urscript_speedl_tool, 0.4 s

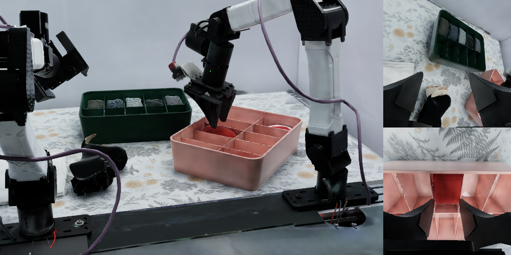R 65 440 1192, -21 97 14, 50 -1 86, 47. L -298 330 1148, 0 36 93, 82 -53 21, 89. Camera 539, 0 36 93, 100 0 0

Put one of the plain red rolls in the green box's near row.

speedl(in_tool([-0.011, 0.000, 0.046, 0.02, -0.12, 0.02]), a=5) # right
rq_move(119) # right
speedl(in_tool([0.000, 0.000, 0.000, 0.00, 0.00, 0.00]), a=5) # left
rq_move(0) # left
